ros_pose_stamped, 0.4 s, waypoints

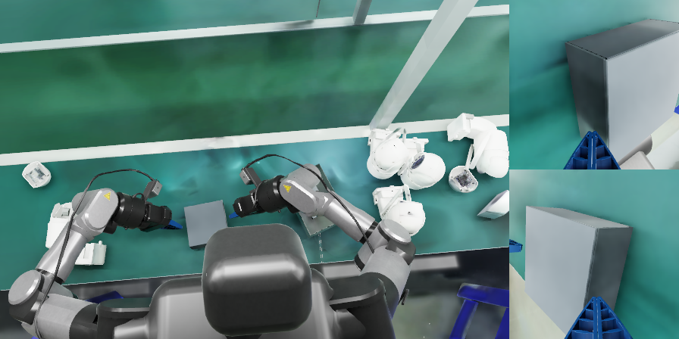R 305 27 68, -8 69 -72, 26 -68 -68, 0. L 285 194 66, -10 -61 -79, 5 -80 60, 0. Camera 20 -33 1331, 32 -1 -95, -8 -100 -1
right_pose: {position: {x: 0.3052, y: 0.0273, z: 0.0678}, orientation: {x: -0.917, y: -0.136, z: -0.012, w: 0.375}}
right_gripper: {position: 0.0000}
left_pose: {position: {x: 0.2855, y: 0.1936, z: 0.0660}, orientation: {x: 0.946, y: 0.006, z: -0.053, w: 0.320}}
left_gripper: {position: 0.0000}

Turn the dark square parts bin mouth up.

right_pose: {position: {x: 0.3017, y: 0.0388, z: 0.0357}, orientation: {x: -0.918, y: -0.134, z: -0.008, w: 0.375}}
left_pose: {position: {x: 0.2864, y: 0.1808, z: 0.0361}, orientation: {x: 0.946, y: 0.007, z: -0.054, w: 0.319}}
